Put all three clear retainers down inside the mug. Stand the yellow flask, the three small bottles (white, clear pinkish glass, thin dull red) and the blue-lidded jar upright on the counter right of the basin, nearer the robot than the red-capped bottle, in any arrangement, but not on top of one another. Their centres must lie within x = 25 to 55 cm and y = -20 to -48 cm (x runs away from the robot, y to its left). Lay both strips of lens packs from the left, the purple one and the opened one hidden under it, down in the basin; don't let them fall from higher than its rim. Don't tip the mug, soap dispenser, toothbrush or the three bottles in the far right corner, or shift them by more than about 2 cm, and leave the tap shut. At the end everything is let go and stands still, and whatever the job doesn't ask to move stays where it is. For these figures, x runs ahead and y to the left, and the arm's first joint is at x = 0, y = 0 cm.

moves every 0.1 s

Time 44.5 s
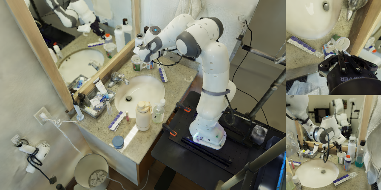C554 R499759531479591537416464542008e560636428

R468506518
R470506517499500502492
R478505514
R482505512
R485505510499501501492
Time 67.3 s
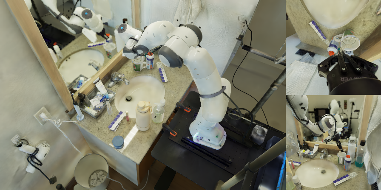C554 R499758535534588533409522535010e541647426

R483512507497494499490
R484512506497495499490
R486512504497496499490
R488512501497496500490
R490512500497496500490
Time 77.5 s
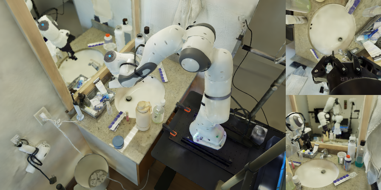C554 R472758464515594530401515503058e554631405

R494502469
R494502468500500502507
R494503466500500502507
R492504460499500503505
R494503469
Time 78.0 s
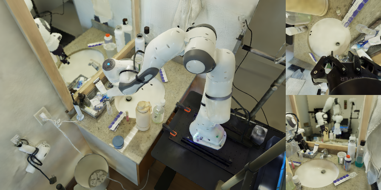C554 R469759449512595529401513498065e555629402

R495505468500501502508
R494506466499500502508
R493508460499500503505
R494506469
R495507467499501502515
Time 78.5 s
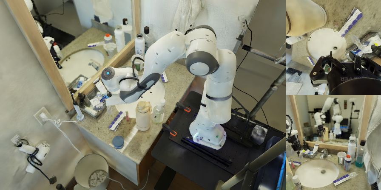C554 R466761435509596528401511494074e556629399

R495508465499500502515
R494510460499500503512
R495509469
R496510468499501502500
R495512467499501502500
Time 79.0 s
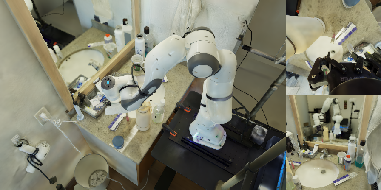C554 R465764422506596526401509489088e555629397

R494515461499500502500
R495513470
R495516468499501502500
R494519467499501502500
R494522463499500502500
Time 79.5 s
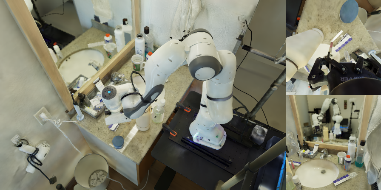C554 R464767408502597524401506485088e554629394

R494519471
R495520470499501502500
R495521468499501502500
R495523463499500502500
R496520471
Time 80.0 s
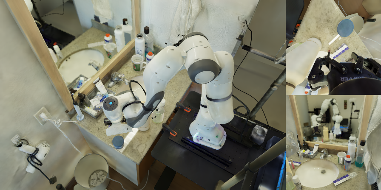C554 R463772394499597522402504481088e552631391

R496519470500501501500
R496517471500501502500
R496516471500501502500
R496516473499501502500
R497514481
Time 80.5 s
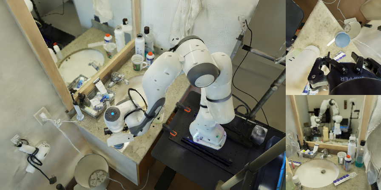C554 R464776382496598521403501477088e550632388

R496512485
R496510488
R496509489500503501500
R495509489
R495509490
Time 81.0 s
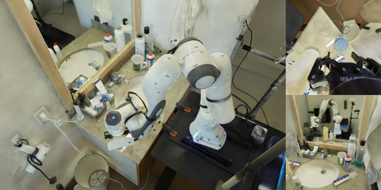C554 R464777377496598520403501476088e549633387

R495510491500502501500
R495510491
R495509493
R495509495501503500500
R495508498501504500500
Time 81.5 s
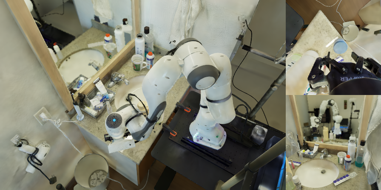C554 R464778374495598520403500474088e549633386

R495508499501504500500
R494508500501504500500
R494507500501504500500
R494507500
R494505501
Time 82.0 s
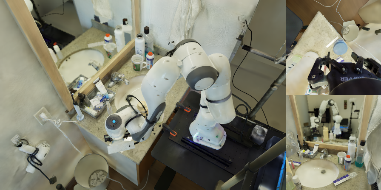C554 R464779374495598520403500477088e547634386

R495503502
R496500502
R498499502
R500498501
R502498501
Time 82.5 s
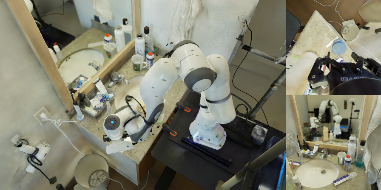C554 R462780374495598520402500478088e546635385

R503498501
R503498501
R503498501
R503498501
R503498501
R502498501
R502498501
R501498500
R501498500
R501498500
hold
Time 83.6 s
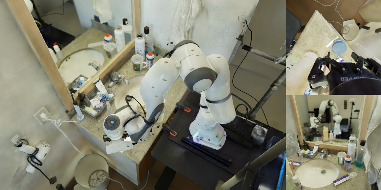C554 R462780374495598521402500478088e546634385

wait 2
R502501500
R502501500
R502509500
R502517500
R501522500
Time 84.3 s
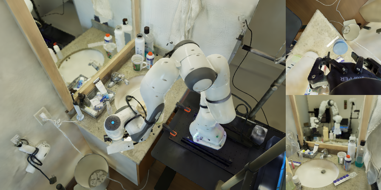C554 R464781375496598521403501477088e546635385

R499526499
R496526498
R494522497
R493519497498500502500
R492517497498500502500
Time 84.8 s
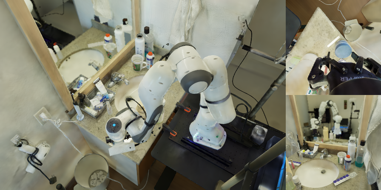C554 R466786375497598522403503477088e543637384

R491517497498501503500
R491515497498501503500
R491516497498501502500
R493519497
R493519497
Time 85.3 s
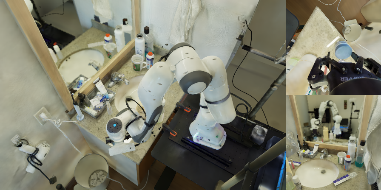C554 R465787375496598521403501477088e542637384

R493519498
R494518498
R494518498
R495518498
R495518498
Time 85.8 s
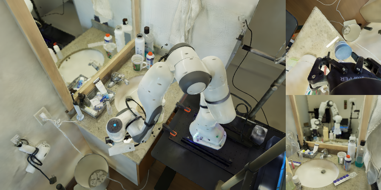C554 R464788375495598520403500477088e542638384

R496517499
R500516500
R503515501
R505514502
R504511501
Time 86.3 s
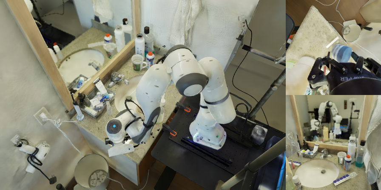C554 R464792375496598520403501477088e539640384

R500505500
R495497498
R493492498
R493491498
R496492499
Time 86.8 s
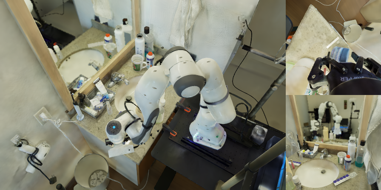C554 R463793374496598520403501478088e538641383

R499494500
R502495501
R503496501
R504498501
R505499501
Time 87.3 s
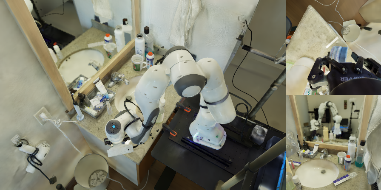C554 R462792374495598520403499478088e538641383

R505500501
R505500501
R503500501
R502499501
hold
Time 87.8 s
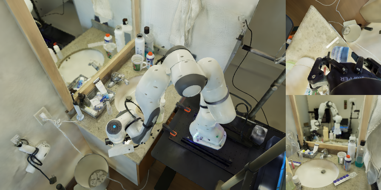C554 R463792374495598520403500478088e539640384

hold
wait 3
R503499501
R505497502
R507496503
R508494503
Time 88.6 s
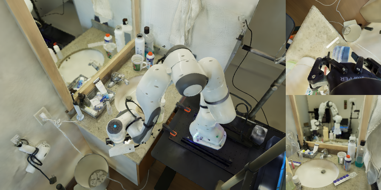C554 R465791375496598520403500478088e540639384

R509494503
R509493503
R510494503
R510494503
R510496503
